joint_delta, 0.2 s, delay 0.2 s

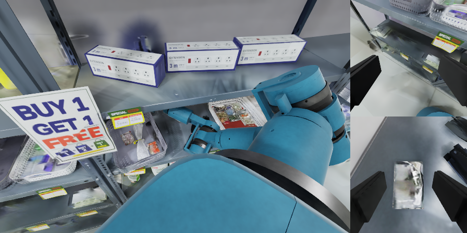R joints 135 -85 71 54 -16 -108 -74, 489 -617 45, -10 -55 -83, -98 19 -1, 57. L joints -98 -63 166 -123 36 87 -76, 487 300 117, 78 0 -62, 0 -100 0, 72. Torso joints 414. Base. Head -49 46. Camera 40 -44 772, 46 -52 -72, -75 -66 0

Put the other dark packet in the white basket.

R504500501486503505502501 B500500500 E501500
